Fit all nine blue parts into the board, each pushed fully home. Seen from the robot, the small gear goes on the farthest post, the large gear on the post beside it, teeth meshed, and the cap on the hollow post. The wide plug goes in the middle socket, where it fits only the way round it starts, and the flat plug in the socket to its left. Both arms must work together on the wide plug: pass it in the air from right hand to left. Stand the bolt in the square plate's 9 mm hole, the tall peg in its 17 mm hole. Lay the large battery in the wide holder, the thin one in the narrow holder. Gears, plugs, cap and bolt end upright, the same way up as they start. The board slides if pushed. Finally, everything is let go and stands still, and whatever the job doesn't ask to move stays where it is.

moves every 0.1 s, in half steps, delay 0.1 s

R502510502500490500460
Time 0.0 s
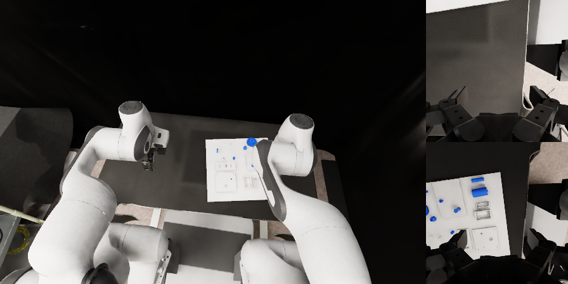C558 R562710351498600501492501400085e553626232 L440712361501600498491498400085e428626245

R504520504500482500460
R507538508500468500461
R509558509500456500476
R511572509498450498490
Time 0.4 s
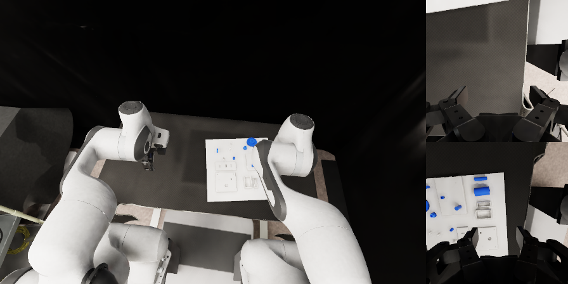C558 R563712352498600502503502400044e554626233 L440712361501600498491498400085e428626245

R511580509496446498500
R511580509496444498500
R509580511498444498500
R511578511498444498500
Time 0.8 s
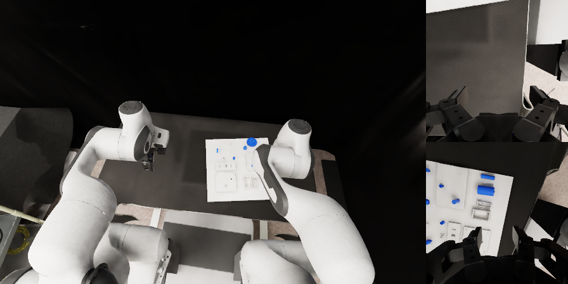C558 R564721353498600502530502405044e557624238 L440712361501600498491498400085e428626245

R511576509498444498500
R509576509498444498500
R509576509498444498500
R509576509498444498500
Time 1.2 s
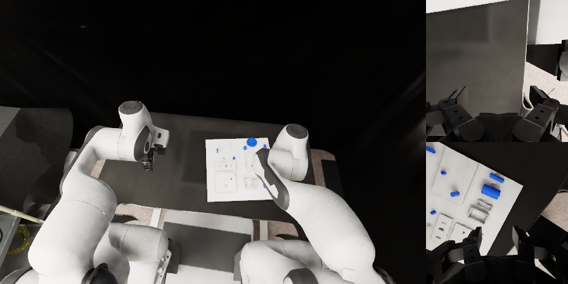C558 R566731356498600502555502416044e560622245 L440712361501600498491498400085e428626245

R509576509498442498500
R511576509498442498500
R511576507498444496500
R511576507498444496500
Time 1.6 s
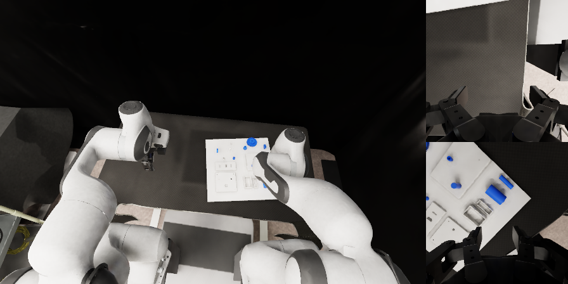C558 R568740358498600502576502435044e562620253 L440712361501600498491498400085e428626245

R509578507498444496500
R509578507496444498500
R511578507496444498500
R511578507498444496500
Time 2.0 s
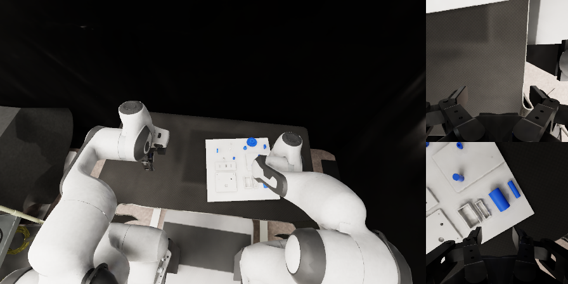C558 R569749359498600501591502458044e563619262 L440712361501600498491498400085e428626245

R511576509498444496500
R511576509498444496500
R511576507498444498500
R511570509498448498500
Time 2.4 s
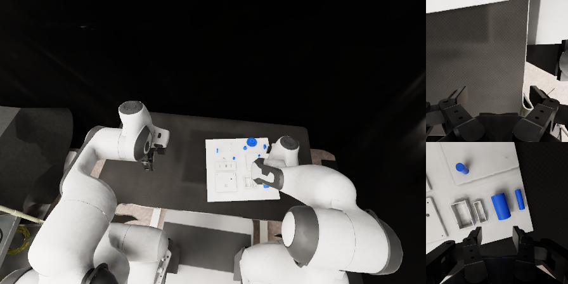C558 R571758361500600501599501485044e562619273 L440712361501600498491498400085e428626245

R509566509496452498500
R509558513496466500500
R507550515498478500500
R509544517498486500500
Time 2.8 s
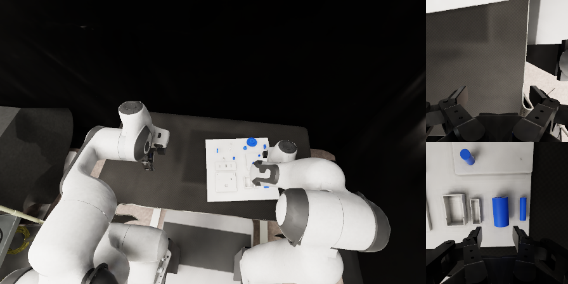C558 R572766362500600501600500505044e561620282 L440712361501600498491498400085e428626245

R509538515498492500500
R507528513
R507526513
R505524514
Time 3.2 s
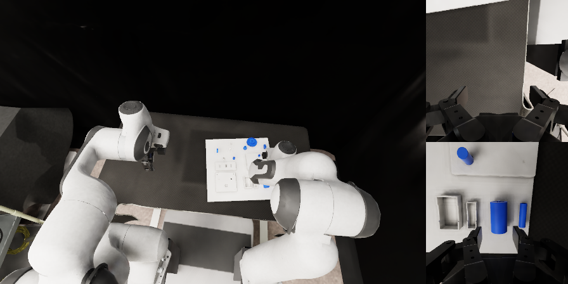C558 R573769363500600501600500508044e560621288 L440712361501600498491498400085e428626245

R505526512
R505526512
R503524510
R501520508
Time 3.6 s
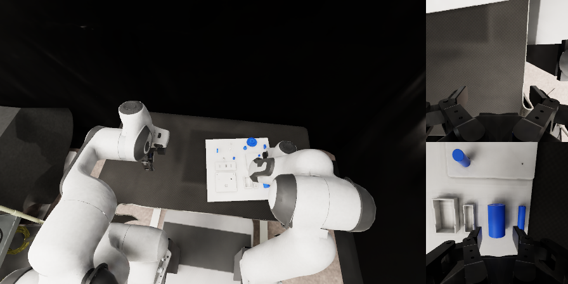C558 R574771364500600501600500508044e559622290 L440712361501600498491498400085e428626245

R498516506
R496512504
R496512504
R498510504
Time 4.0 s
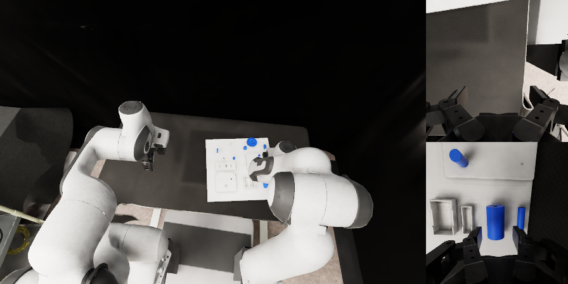C558 R574772365500600500600500508044e558622292 L440712361501600498491498400085e428626245

R500508502
R502506502
hold
hold
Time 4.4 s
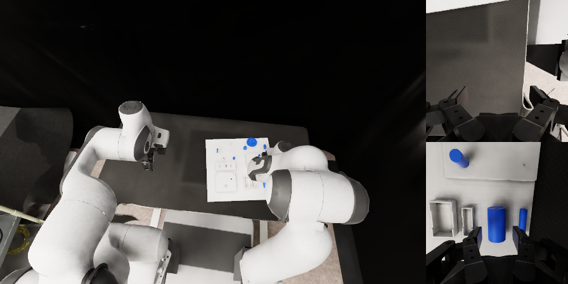C558 R574773365500600500600500509044e558623294 L440712361501600498491498400085e428626245

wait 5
R498496498
R498496498
R498496498
R498508500
R496518500
R496518500
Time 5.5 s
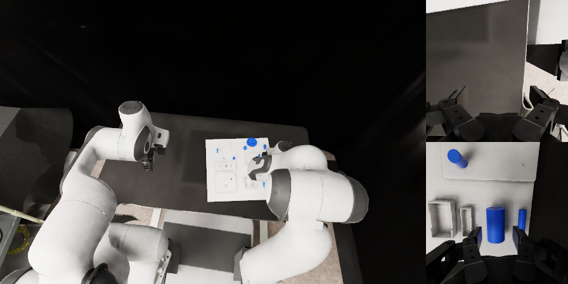C558 R574773365499600500600501508044e558623295 L440712361501600498491498400085e428626245

R498526498
R498530498
R496528498
R496530498
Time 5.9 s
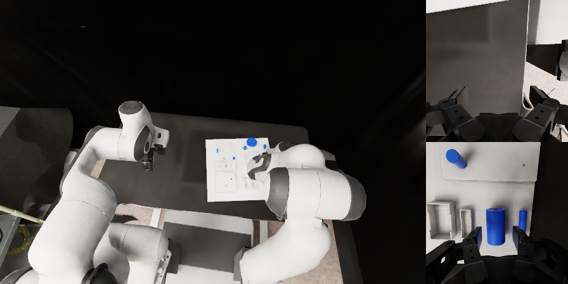C558 R574775365499600501600501508044e557624296 L440712361501600498491498400085e428626245

R496530500
R498526502
R500528502
R502528502
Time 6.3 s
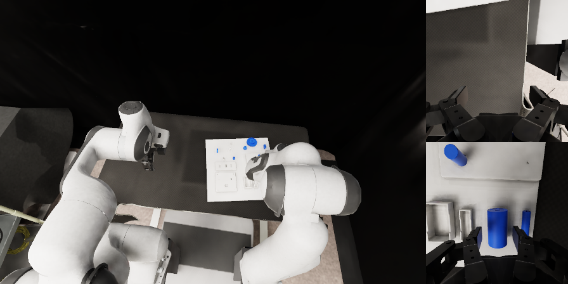C558 R574778365499600501600501509044e556625299 L440712361501600498491498400085e428626245

R502526504
R502520504
R502516504
R502512504
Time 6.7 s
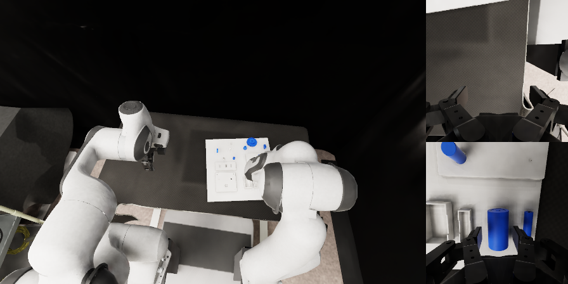C558 R574779365500600500600500509044e555625301 L440712361501600498491498400085e428626245

R502510504
R502510504
R502510504
R504508502
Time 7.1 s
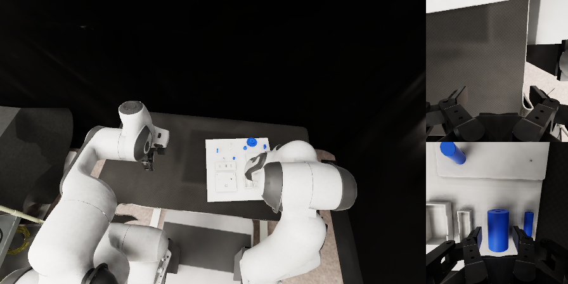C558 R574780365499600500600501509044e555626302 L440712361501600498491498400085e428626245

R502506502
hold
hold
hold
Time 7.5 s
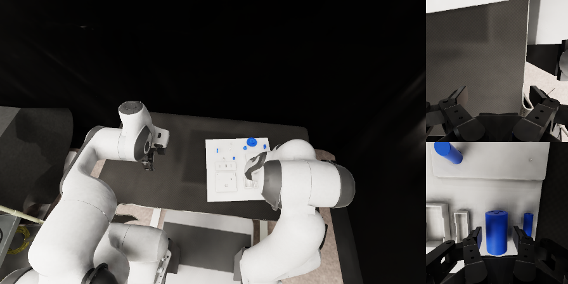C558 R574781365500600500600500509044e556627303 L440712361501600498491498400085e428626245

hold
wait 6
R498496498500500500460
R498498498500500500460
R500498498500500500460
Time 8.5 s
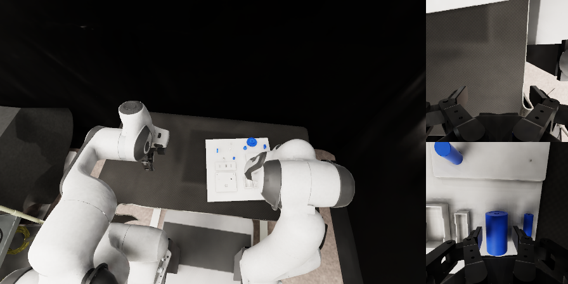C558 R574781365500600500600500509030e555627303 L440712361501600498491498400085e428626245

R500498498500500500470
R500498498500500500470
R500498498500500500470
hold
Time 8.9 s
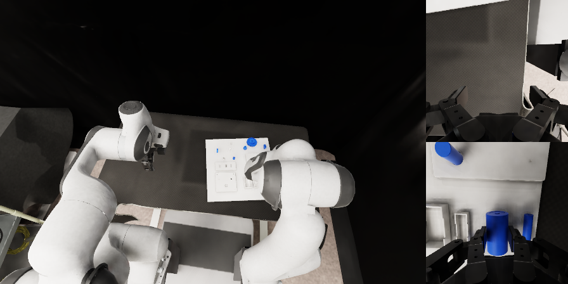C558 R574781366500600500600500509030e556626303 L440712361501600498491498400085e428626245

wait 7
R500494498
R500492498
R498486498
R498480496
R498474494
R497468492
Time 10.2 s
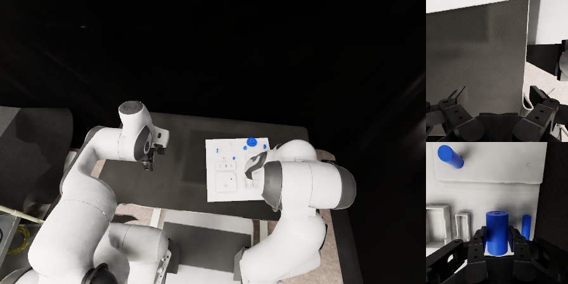C558 R574779366500600501600500509030e556625301 L440712361501600498491498400085e428626245

R473450486494502498490
R448434482490506499490
R420440478488506499490
R406452477488506499490
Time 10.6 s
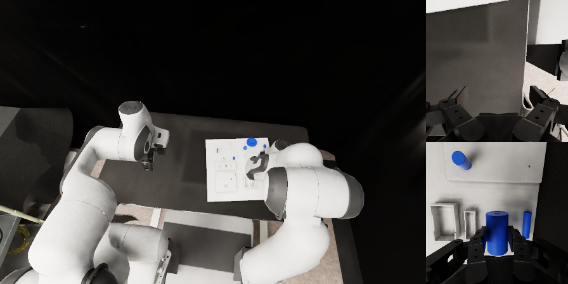C558 R569772366500600497600500507030e556623294 L440712361501600498491498400085e428626245

R414470477490506499490
R426490478490506497490
R440504481490504497490
R453510484492504495490
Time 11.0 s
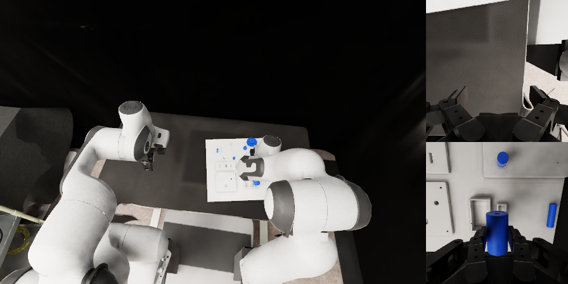C558 R556768363499600493600502505030e556621288 L440712361501600498491498400085e428626245

R467510489494502496490
R477516494494502496490
R486522497496502496490
R490528499496504496490
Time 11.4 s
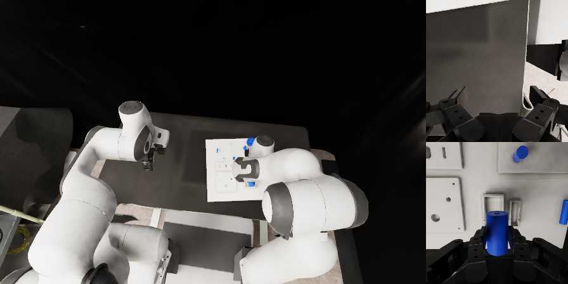C558 R551768362499600491600501505030e555621288 L440712361501600498491498400085e428626245

R490532501496504496490
R492534507
R493536513
R493536519
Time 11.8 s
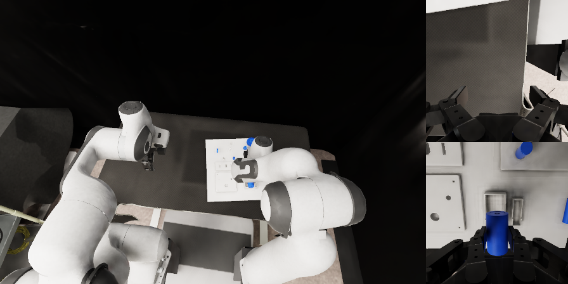C558 R551770361500599490600501505030e554621290 L440712361501600498491498400085e428626245

R494532521
R494526521
R496522520
R495518518
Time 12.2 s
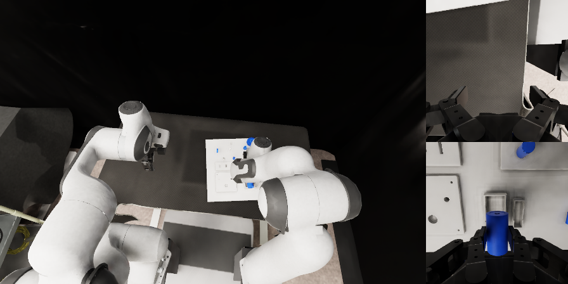C558 R551772362500599490600500504030e553622292 L440712361501600498491498400085e428626245

R495518518
R495518516
R497518514
R499514510
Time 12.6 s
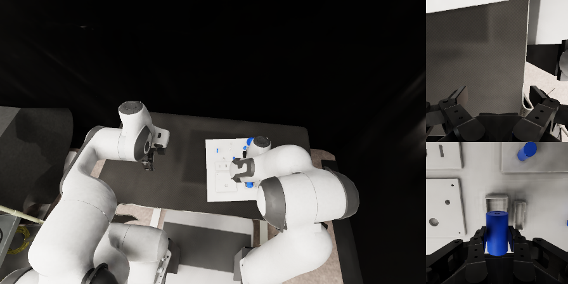C558 R550773363500599490600500504030e552623294 L440712361501600498491498400085e428626245

R502510506
R504502504
R504496500
R502492500
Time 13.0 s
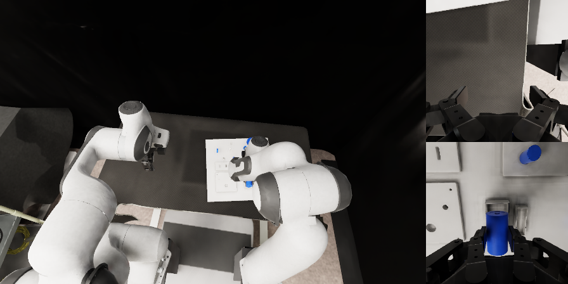C558 R550775364501599489600499504030e551624297 L440712361501600498491498400085e428626245

R502492498
R500492496
R500492496
R498492496
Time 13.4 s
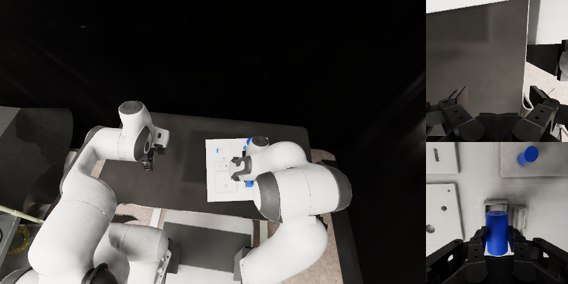C558 R550775364501599489600499504030e551624297 L440712361501600498491498400085e428626245

R498492496
R498494496
R500494494
R499496492
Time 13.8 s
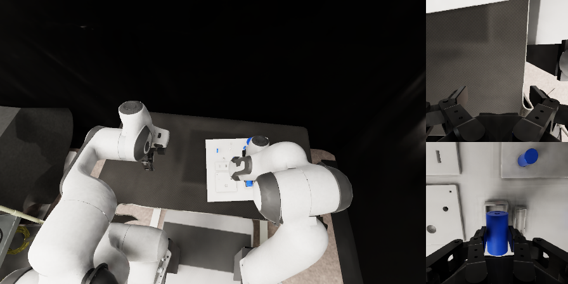C558 R550774365501599490600500504030e551624296 L440712361501600498491498400085e428626245

R501500492
R501500490
R501502492
R500500494
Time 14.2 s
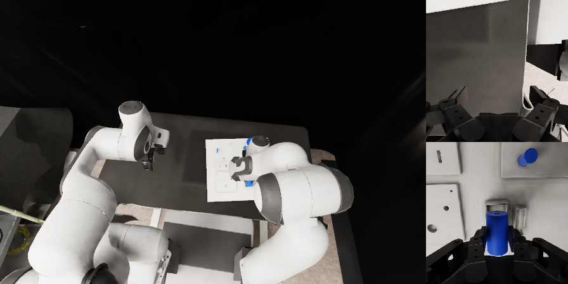C558 R550774364501599489600500503030e551624296 L440712361501600498491498400085e428626245

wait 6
R500502502
R500504506
R500506506
R501508508
R501510510
R503512512
R503514514
R503516514
R501518516
R501520518
R501524518
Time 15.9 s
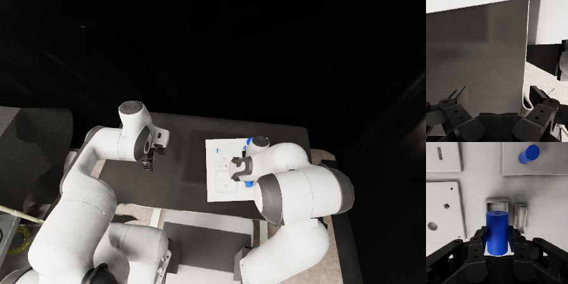C558 R550774364500599489600500504030e551623295 L440712361501600498491498400085e428626245

R502526520
R502528522
R502530524
R502530526
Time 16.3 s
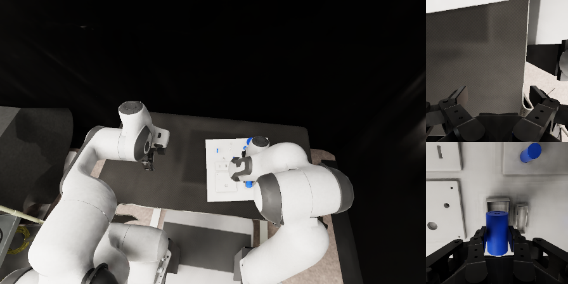C558 R550775363500599489600500504030e551624296 L440712361501600498491498400085e428626245

R502530526
R504530526
R504528524
R504528524506500500490
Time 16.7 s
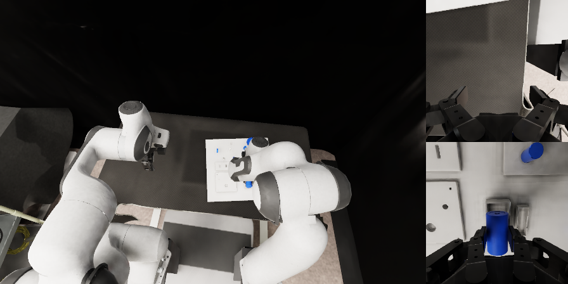C558 R550776364500599489600500504030e551624297 L440712361501600498491498400085e428626245

R502526522510500499490
R502526520514500499490
R503526512514500501490
R502524506514500501490
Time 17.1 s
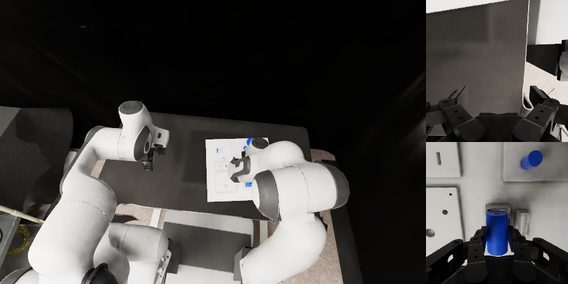C558 R550777366500600494600500505030e550625298 L440712361501600498491498400085e428626245

R504522504514500501490
R504520504512502499490
R504518504508502499490
R502516506
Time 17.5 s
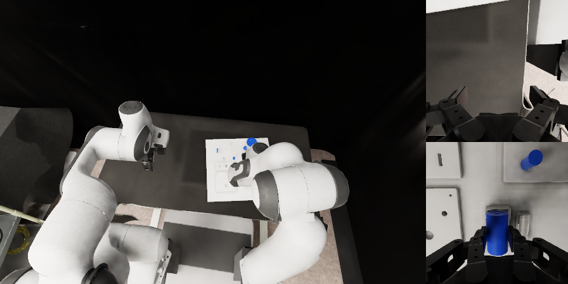C558 R550778365500600499600500505030e550625298 L440712361501600498491498400085e428626245

R503514508
R503514508
R503514508
R504514506
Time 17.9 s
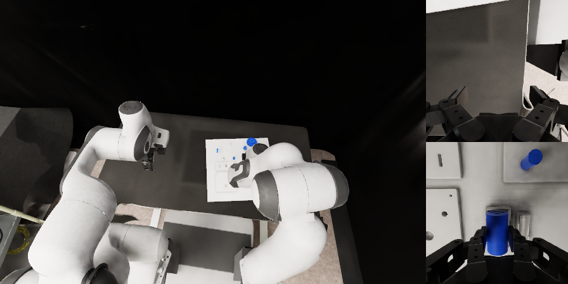C558 R550778366499600500600501504030e550625299 L440712361501600498491498400085e428626245

R504514504
R502510504
R500506504
hold
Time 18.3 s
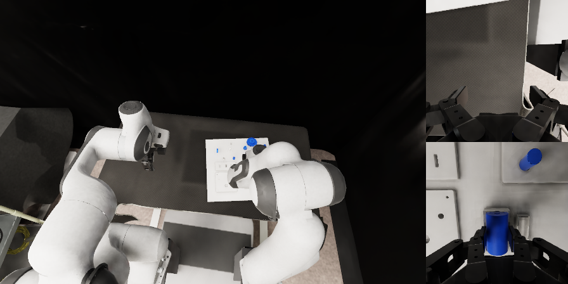C558 R550780366500600501600500504030e549625300 L440712361501600498491498400085e428626245

hold
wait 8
R498502502498500500514
R498502502498500500513
R498502502498500500513
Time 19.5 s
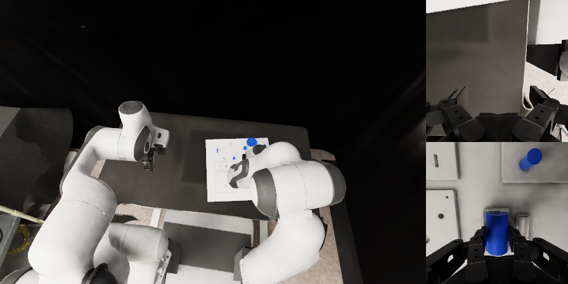C558 R550780366500600501600500504036e549626300 L440712361501600498491498400085e428626245

R498502504498500500507
R500498504
R500496506
R500496506
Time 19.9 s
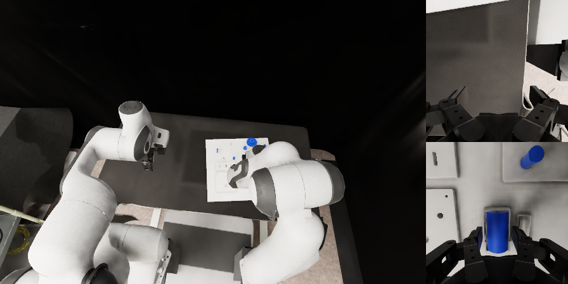C558 R550781366500600501600500504043e549626301 L440712361501600498491498400085e428626245

R500496504
hold
hold
hold
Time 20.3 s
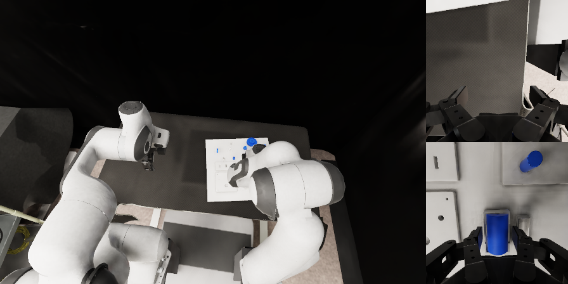C558 R550780366500600500600500504043e549626301 L440712361501600498491498400085e428626245

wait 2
R500496498
R500492498
R500484498
R500476500
R500464500
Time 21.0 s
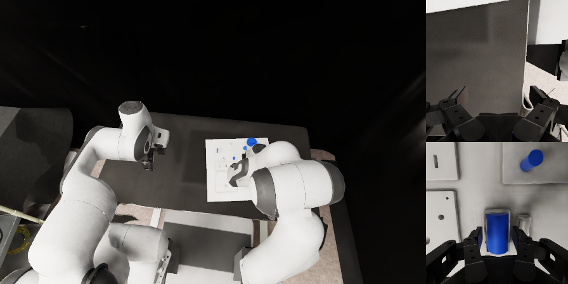C558 R550780366500600500600500504043e550625300 L440712361501600498491498400085e428626245

R502452498
R502440498
R500432494
R528438494504500500490
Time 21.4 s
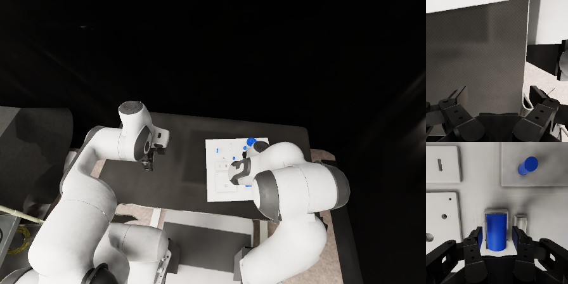C558 R550775367499600499600501505043e552624297 L440712361501600498491498400085e428626245

R556448492504500498490
R563462489502500498491
R579478484
R585488483
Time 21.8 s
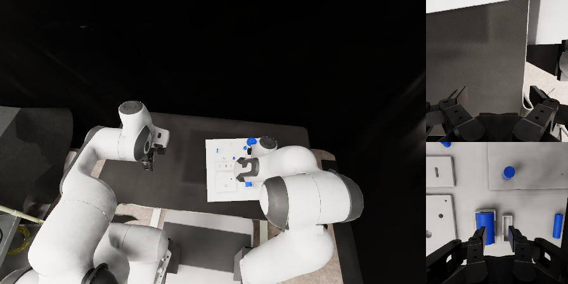C558 R558770368499600500600501504033e555622292 L440712361501600498491498400085e428626245

R593492485
R573494486
R575498488
R571502490
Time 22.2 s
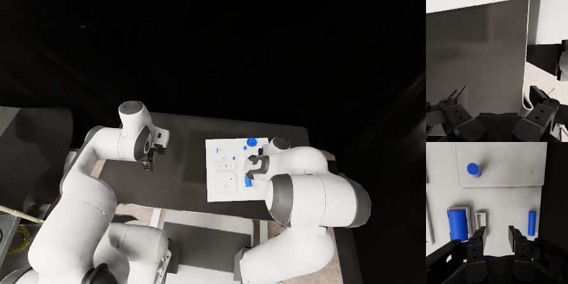C558 R571769367499600500600501504033e558622291 L440712361501600498491498400085e428626245

R570506495
R554506498
R542516501
R532524503
